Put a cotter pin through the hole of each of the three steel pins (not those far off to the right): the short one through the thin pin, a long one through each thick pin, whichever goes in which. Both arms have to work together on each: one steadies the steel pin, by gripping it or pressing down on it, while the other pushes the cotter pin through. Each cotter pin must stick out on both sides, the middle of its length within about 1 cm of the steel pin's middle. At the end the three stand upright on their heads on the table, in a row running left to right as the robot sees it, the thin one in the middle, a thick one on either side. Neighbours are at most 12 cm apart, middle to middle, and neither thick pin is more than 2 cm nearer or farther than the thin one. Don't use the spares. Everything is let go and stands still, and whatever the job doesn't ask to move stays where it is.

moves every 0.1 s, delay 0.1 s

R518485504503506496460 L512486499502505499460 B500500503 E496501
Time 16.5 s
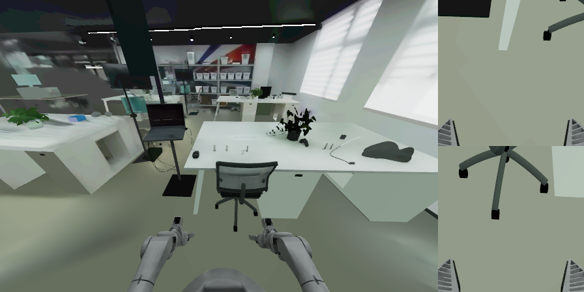C530 R561719342499589546600501502118e551609227 L443717345497587549600502502119e435609227 E500530

R535469508506513493460 L523470499503510498460
R541464507507515491460 L528465496503513497460
R538465506507515492467 L526465495504513497466
R539464507507515492475 L527466495504512497475
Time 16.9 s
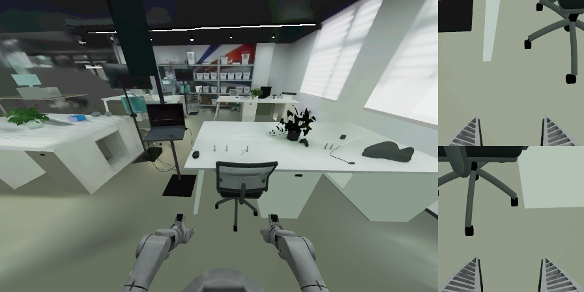C530 R577705346518583553598490482047e545608225 L453703345508584554599499486049e430607224 E500530

R540462508507516491494 L528466494503512497494
R540462509508515491500 L529465495503513497500
R540462510508515492500e493498504 L529465496504513497500
R542462510508515492500e498500507 L528465496504513497500
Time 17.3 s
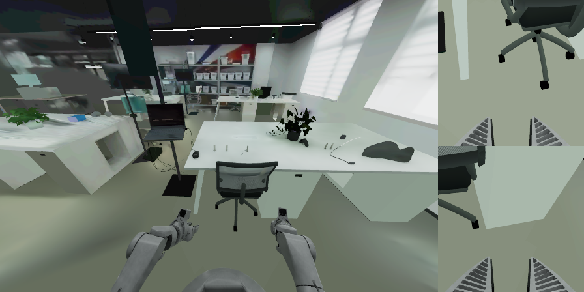C530 R594690349541574554589480460040e538606226 L465688345522580556595496469041e423605221 E500530

R542460512508515491500 L529465496504513498500
R541460512508515491500 L529465496504513498500
R541460512508515491500e500502518 L529465496503513497500
R541461512508515491500e505504520 L528464497503512497500
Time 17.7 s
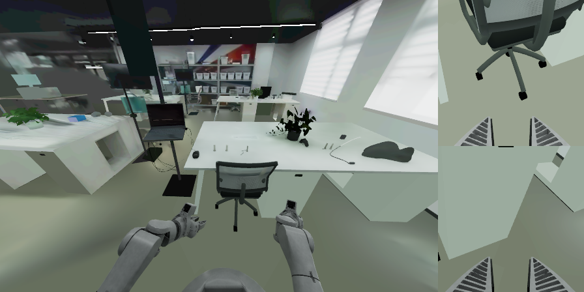C530 R612675352561562550575475439040e537606231 L477674343535576555588494453041e416602223 E500530

R542459513509515491500 L529462499504512497500
R541460514509515491500 L530462499505513497500
R541460513508515491500 L529463499505513497500
R541459513508515491500 L529463499504513497500
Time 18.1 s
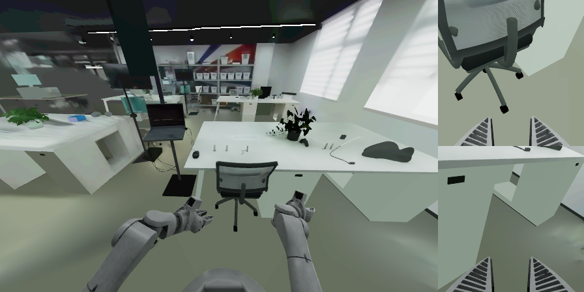C530 R630659356578547541557473422040e537606241 L488659343547571552578494438041e410599228 E500530

R541459513509515491500 L529462499504513497500
R541459514509515491500 L528462500505513498500
R541458514508515491500 L528462499505513498500
R541457514508515491500 L529461499504513497500
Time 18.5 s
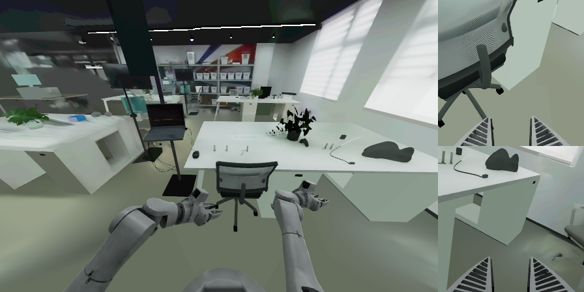C530 R647644359591533526535476410040e539604257 L500645342559566547565495425041e405597236 E500530

R541457514509515490500 L529461500504513497500
R542457514509515490500e506475560 L528461501505512497500
R540457515509515491500 L527461501505512497500
R535459519509514492500 L528461500505513497500e493488534
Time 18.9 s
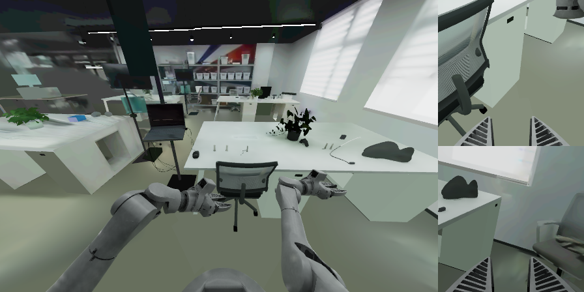C530 R666628360598517507510482402040e544595279 L512630341569561539551497414041e403594247 E500530

R534458521510513492500 L528461500505513498500e494486537
R516472520508507496500 L515476503504507499500
R498484521505500500500 L504490504
R498495507
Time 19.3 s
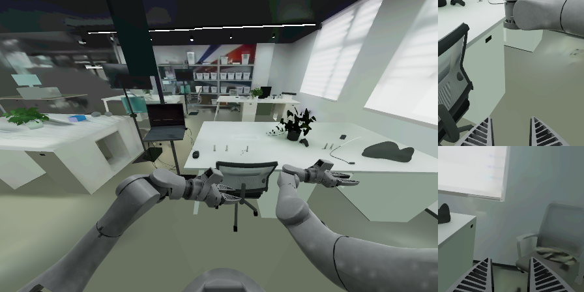C530 R674618365599510496497490401040e548580299 L519620341574558534541500409041e402591256 E500530

hold
hold
hold
R501499501501500500500e501499501
R506495504505501502500e502495505
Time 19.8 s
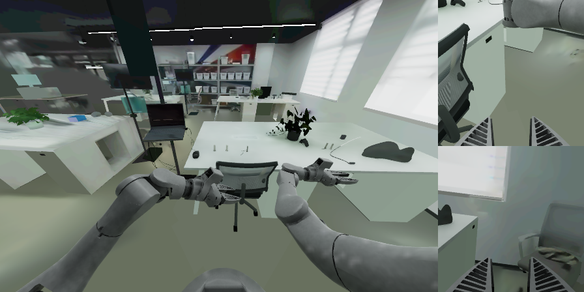C530 R674618365599510496497490401040e548578301 L519620341574558534541500409041e402591256 E500530

R512489508511501504500e503488510
R520481512517502506500e505481515
R524473516523503508500e506475519
R529464519528504509500e508468521
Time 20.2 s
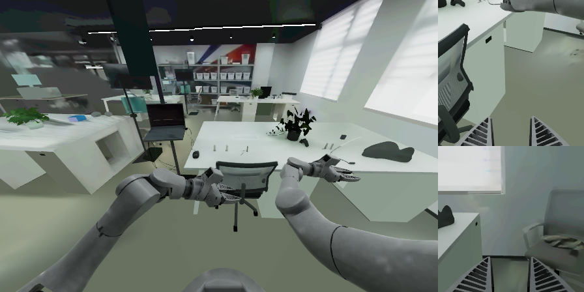C530 R681613369598520497495510401040e550572305 L519620341574558534541500409041e402591256 E500530

R533455518532505508500e509462523
R536446516537505508500e510456523
R538439512541507507500e509450522
R538433505544509506500e511444520
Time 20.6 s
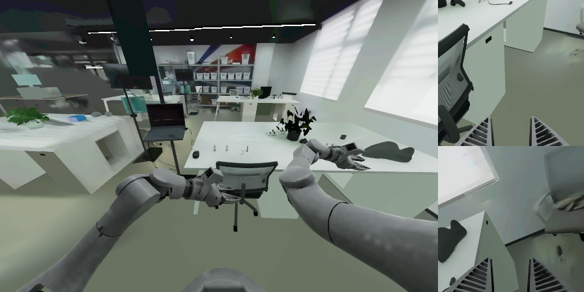C530 R695597375594533504484554418040e554556313 L519620341574557534541500409041e402591256 E500530

R539430494545511505500e511440517
R538431481546515505500e511437512
R534437469546518504500e512434507
R530446456545521504500e511431502
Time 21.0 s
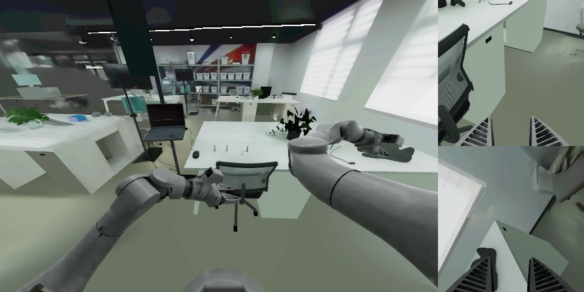C530 R710574369593536508468590470040e558533318 L519620341574557534541500409041e402591256 E500530

R520460446543523505500e509430496
R507476440541526507500e508430490
R492493439537527510500e508432485
R477508442532527512500e507435480
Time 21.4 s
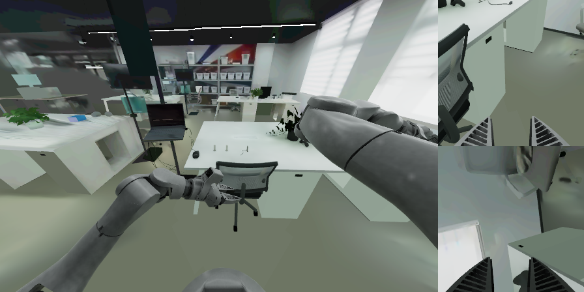C530 R713568347590543499460585534040e562507315 L519620341574557534541500409041e402591256 E500530

R461520449528527514500e506438475
R445528459523525517500e506441471
R432529469519522519500e504445468
R421528478516519520500e503450465
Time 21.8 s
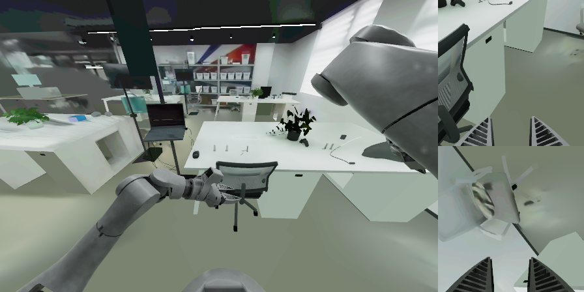C530 R691580330575565487462558572040e564485305 L519620341575557534541500409041e402591256 E500530

R414523486512516520500e502455464
R411517491509513520500e501460464
R413510495507509519500e501466465
R417504496505506517500e500471466
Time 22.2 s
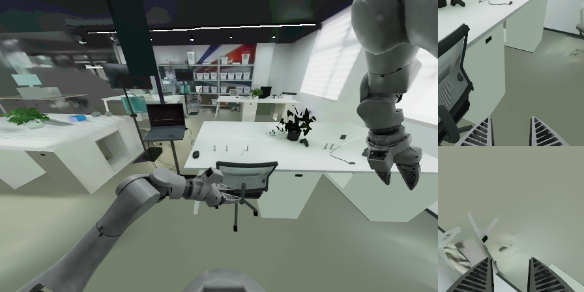C530 R656590326552584485464538585040e565469292 L519620341575557534541500409041e402591256 E500530

R426499497503504515500e500476469
R437496497502502513500e500481474
R448495497501501511500e500485478
R462495497501501508500e500489484
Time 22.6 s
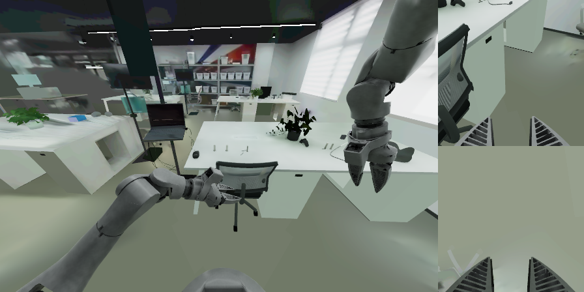C530 R629589324535592485461529587040e564461282 L519620341575557534541500409041e402591256 E500530

R477497498501500504500e500494490
R489499499e500497495
R497500500
hold
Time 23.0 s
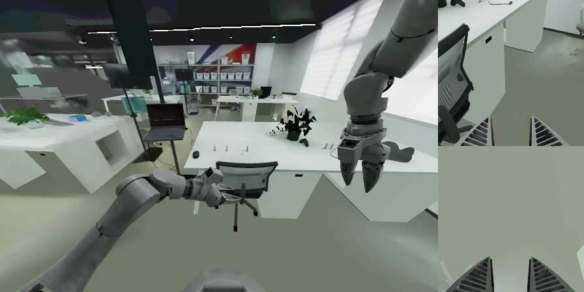C530 R624588324532594486460527587040e564459279 L519620341575557534541500409041e402591256 E500530

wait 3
B505501504
B510501507
B515502509
B519502511
B521503511
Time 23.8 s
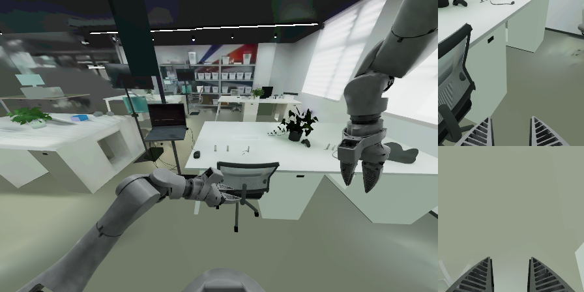C530 R623588325532594486460527587040e564459280 L518620342574557534542500409041e401591257 E500530

B522503511
B522503511
B522503511
B522503511
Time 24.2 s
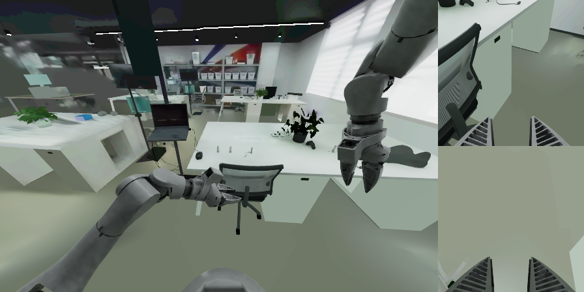C530 R624590326532594486459527587040e565460281 L519621343574557534542500409041e402593258 E500530

B522503511
B522504511
B522504511
B522504511
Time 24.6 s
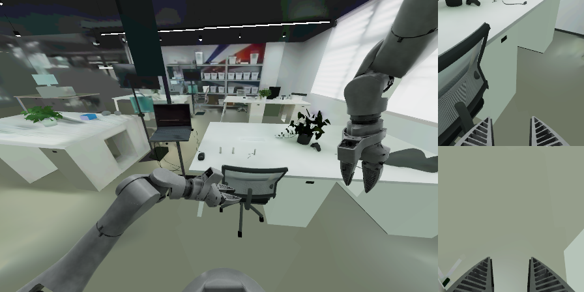C530 R624588330532594486459527587040e565458284 L519619346574557534542500409041e402591261 E500530

B522503511
B522503511
B522503511
B522503511
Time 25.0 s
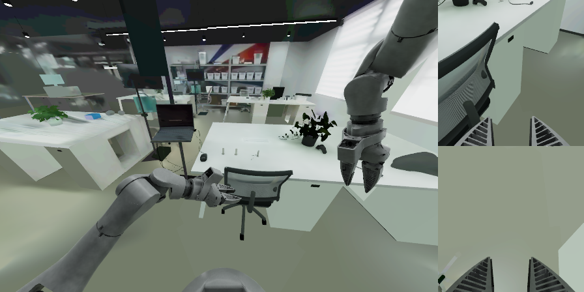C530 R626590331532594486459527587040e568461286 L522622347574557535542500409041e405593261 E500530

B522503512
B522503511
B522503511
B522504511
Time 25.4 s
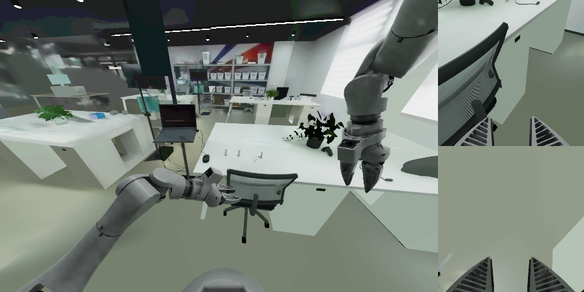C531 R623589328532594486460527587040e564459283 L519620345574557534542500409041e402592260 E500530

B522504511
B522504511
B522503511
B522503511
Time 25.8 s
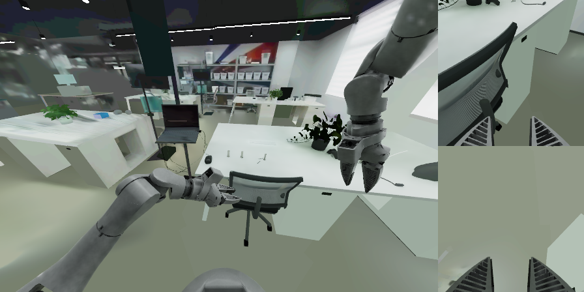C530 R626589332532594486459527587040e567459287 L521620348574557534542500409041e404592263 E500530

B522503511
B522503511
B522503511
B522503512
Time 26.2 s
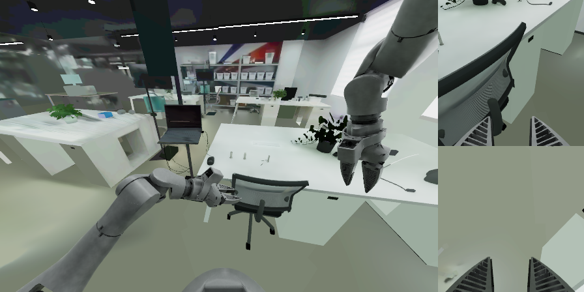C530 R623589328532594486459527587040e564459283 L518620345574557534542500409041e401592259 E500530

B522503512
B523503511
B523503511
B523503511
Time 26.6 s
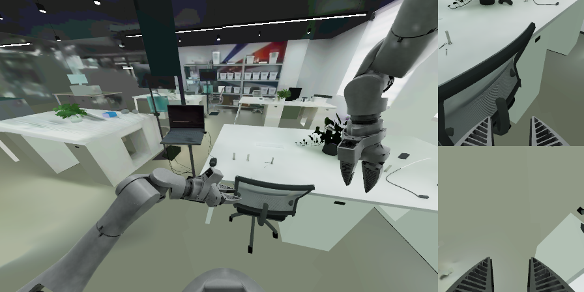C530 R624588329532594486459527587040e565459284 L519620346574557534542500409041e402591260 E500530

B522503511
B522503511
B522503511
B522503511
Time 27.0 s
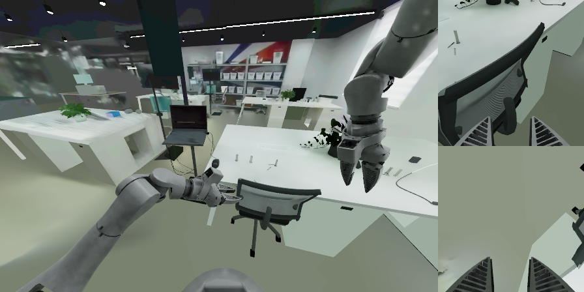C530 R623590326532594486460527587040e564461281 L518622343574557534541500409041e401593258 E500530

B522503511
B522503511
B522503511
B522503511
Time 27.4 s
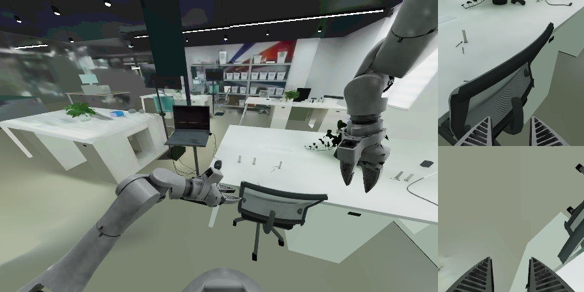C530 R622589329532594486460527588040e563460284 L518621346574557534541500409041e401592262 E500530

B522503511
B522503511
B523503511
B523503511
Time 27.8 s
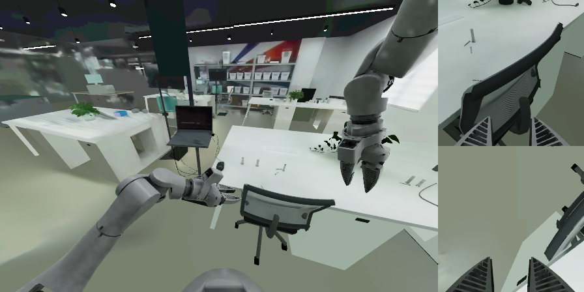C530 R624589330532594486459527587040e565459284 L520620346574557534542500409041e403592260 E500530

B523503511
B522503511
B522503512
B522503511
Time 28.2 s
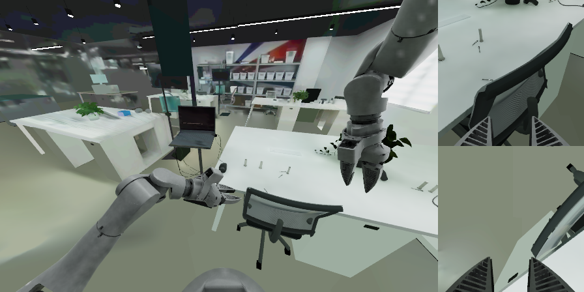C530 R627588329532594486459527587040e568459283 L522620344574557535542500409041e406591259 E500530

B522503511
B522503511
B522503511
B522503511
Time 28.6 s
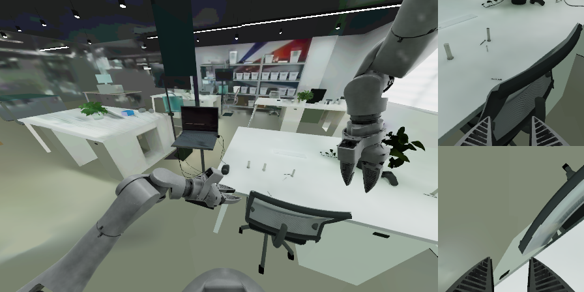C530 R622588330532594486459527587040e563458284 L517619346574557534542500409041e400591260 E500530

B522503511
B522503511
B523503511
B523503511
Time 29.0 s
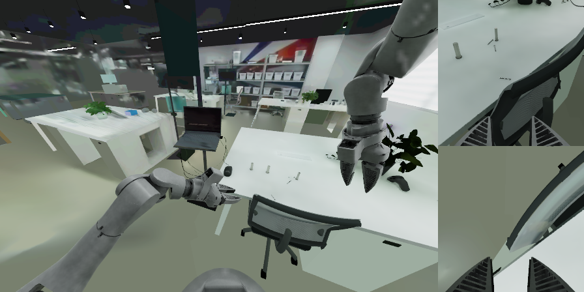C530 R625589327532594486460527587040e566460282 L520621344574557534541500409041e403592259 E500530

B523503511
B522503511
B522503511
B522503511
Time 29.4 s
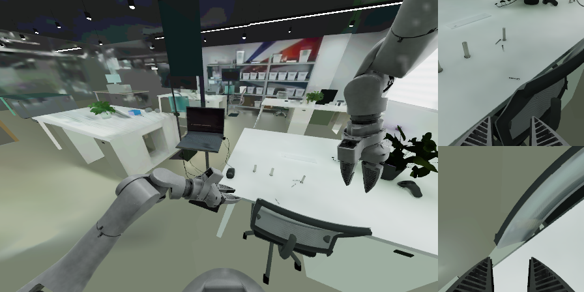C530 R624590328532594486459527587040e565461283 L520622345574557534542500409041e403593259 E500530

B522503511
B522503511
B522503511
B522503512
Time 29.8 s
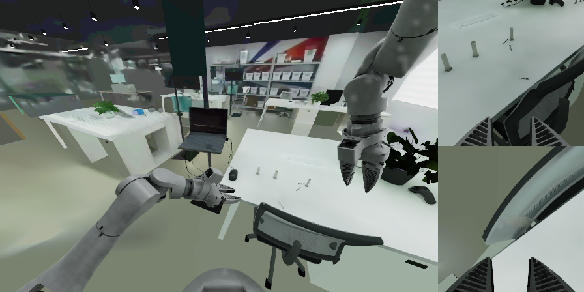C530 R625587330532594486459527587040e566458284 L521619346574557534542500409041e404590260 E500530

B522503511
B522503512
B523502511
B523502511
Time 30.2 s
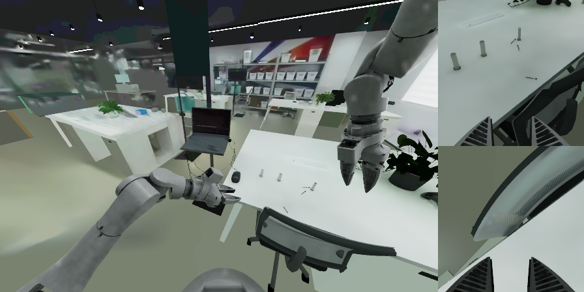C530 R625589331532594486459527587040e566460286 L520621347574557534542500409041e403592262 E500530

B523502511
B522503511
B522503511
B522503511
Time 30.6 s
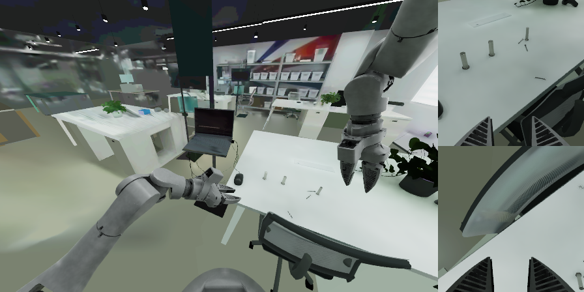C530 R623591329532594486459527587040e564461283 L518622345574557535542500409041e402593259 E500530

B522503511
B522502512
B523502511
B523502511
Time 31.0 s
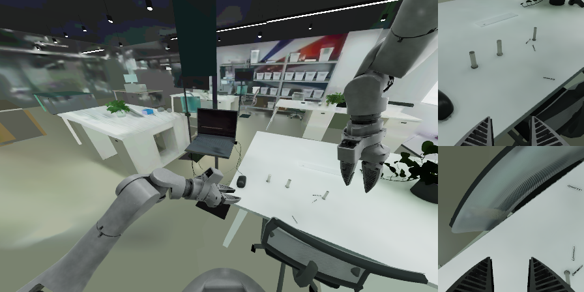C530 R623590326532594486459527587040e564460281 L518621342574557534542500409041e402593257 E500530

B523503511
B522503511
B522503511
B522503511
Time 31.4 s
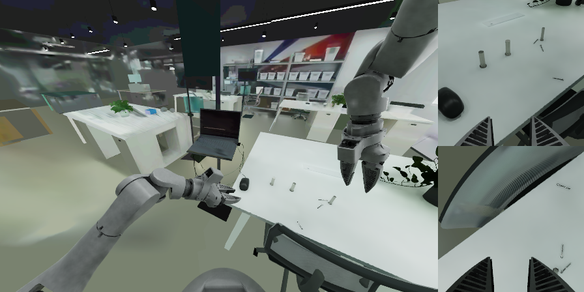C530 R625589330532594486459527587040e566459285 L520620346574557534542500409041e403592261 E500530

B522502511
B522501508
B522500505
B522499503
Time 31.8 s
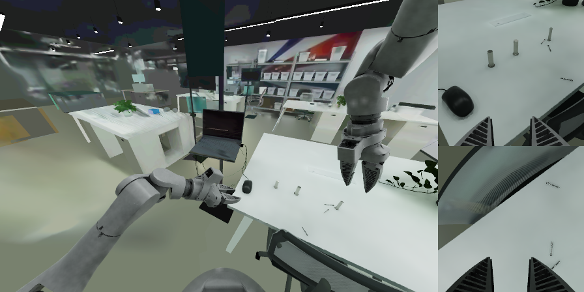C530 R623589328532594486460527587040e564460283 L518621345574557534541500409041e401592260 E500530

B522499501
B522499501
B522499500
B522498500
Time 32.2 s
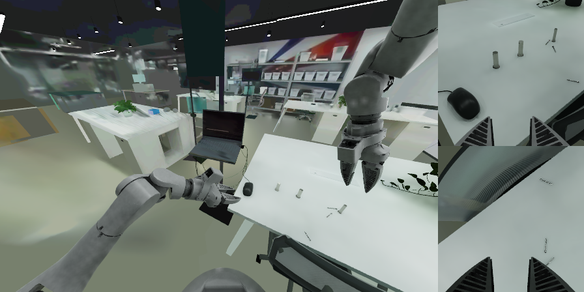C531 R624589326532594485461527588040e564459282 L519620344575557533540500408041e401592261 E500530

B522498501
B521498500
B521498500
B521498500
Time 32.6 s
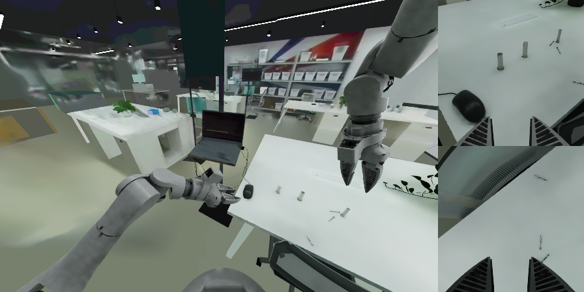C529 R622586330532594486460527588040e563457285 L518618347575557534541500409041e400589263 E500530

B522498500
B522498500
B522498500
B522499500
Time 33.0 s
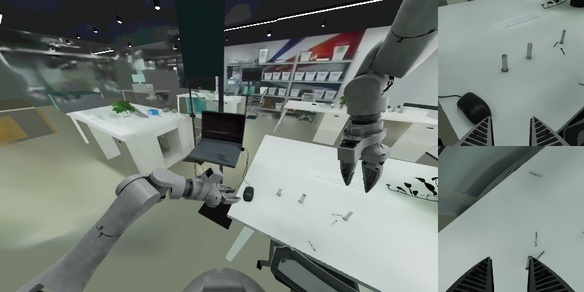C530 R626589333532594486460527588040e567460288 L522621350574557534541500409041e404592265 E500530

B522499500
B522499500
B522498500
B522498500
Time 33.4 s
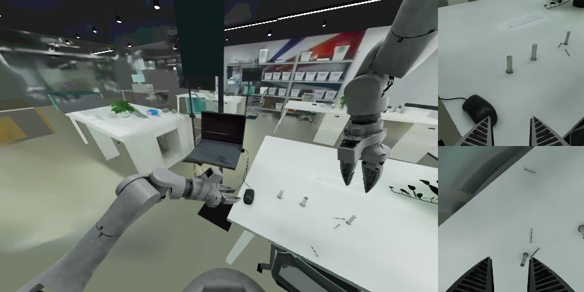C530 R624588328532594486460527588040e565459283 L520620346575557533541500409041e402591262 E500530

B521498500
B521498500
B521498500
B521498500
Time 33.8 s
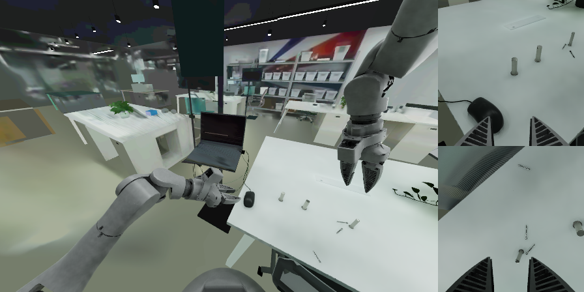C530 R625588332532594486459527587040e566459286 L520620348574557535542500409041e403591262 E500530

B522498500
B522498500
B517499500
B512500500
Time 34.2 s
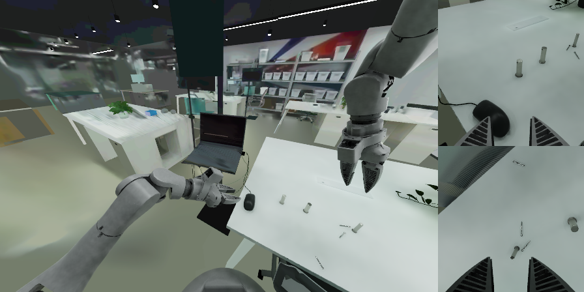C530 R624590327532594486460527588040e565461282 L520622345575557533541500409041e402593260 E500530

B508500500
hold
hold
hold
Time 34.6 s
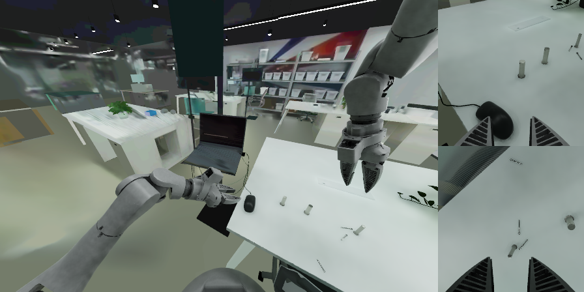C530 R620588330532594486460527588040e561459285 L516620348575557534541500409041e398591263 E498532

hold
hold
E314579
E314579
E355539
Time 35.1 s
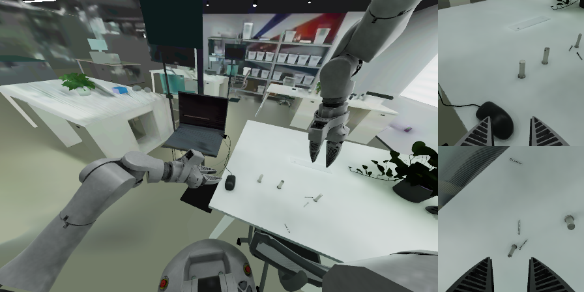C538 R613585341533594490450527582040e559456289 L507617346570557542552500414041e400588248 E484540

E429505
E482503
hold
hold
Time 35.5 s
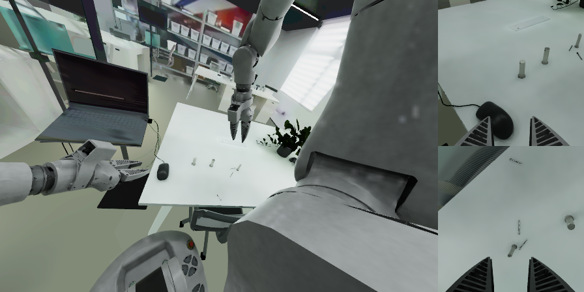C537 R554582375534594506418527550040e529454306 L458614331543557570585500447041e407585195 E462545

R495504503500501501500e500503505
R482517510500503504500e496509514
R466535519501505507500e491518526
R454552524501508509500e487528536
R447564525501511510500e486537542
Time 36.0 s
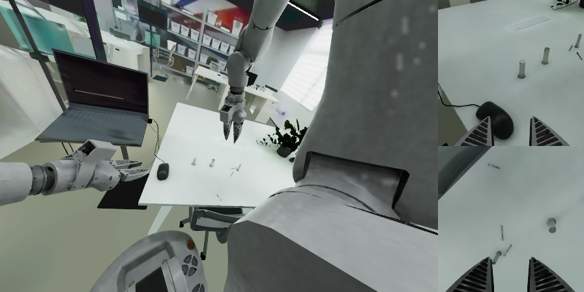C537 R540594382525597506420517557040e527460314 L458614331543557570585500447041e407585195 E462545

R446574522500513511500e486544545
R449579518500515511500e487550543
R455580513499517510500e489553540
R464575508498517509500e492552534
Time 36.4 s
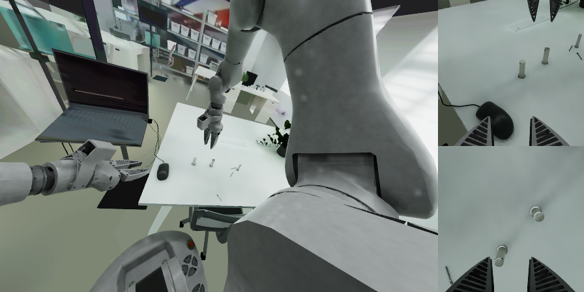C537 R517623391508600503432503574040e522476329 L458614331543557570585500447041e407585196 E462545

R474566503498516507500e494547527
R484552499498513505500e497538519
R492533498499508502500e498524511
R498515498e499511505
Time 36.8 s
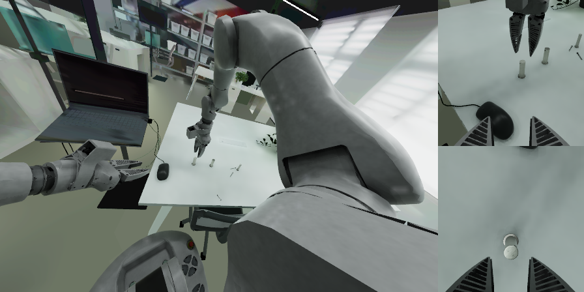C537 R508643392501600501447500585040e520490337 L458614331543557570585500447041e407585196 E462545

R500505499
hold
hold
hold
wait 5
